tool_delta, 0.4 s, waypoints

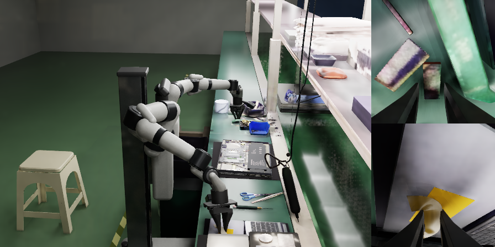R 124 803 1158, 8 94 -33, 97 0 26, 18. L 318 815 2329, 5 100 -2, -47 0 -88, 28. Base. Camera 832, 0 34 94, 100 0 0

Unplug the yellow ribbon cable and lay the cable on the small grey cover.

R501500501500500500495 L501501503500500500501 B500500500
